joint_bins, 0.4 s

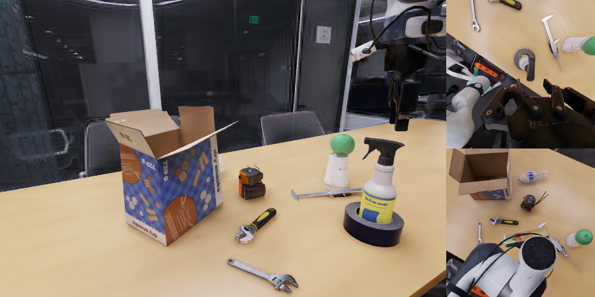R joints -1 -28 -10 -133 -11 105 130, 389 -121 284, -3 -7 -100, 67 -74 3, 64. Camera 65 438 400, 88 -37 -30, -39 -92 -2

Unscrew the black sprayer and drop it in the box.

127 129 127 117 128 141 129 184
